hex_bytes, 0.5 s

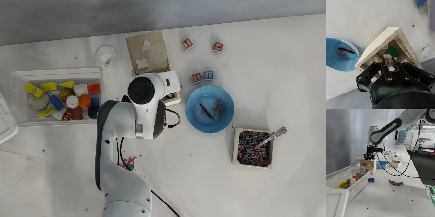R -25 1194 161, 10 98 17, -88 1 47, 29. Camera 1301, 0 100 7, 100 0 0

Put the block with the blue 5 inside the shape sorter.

8047FB8C47F57FE806FFD
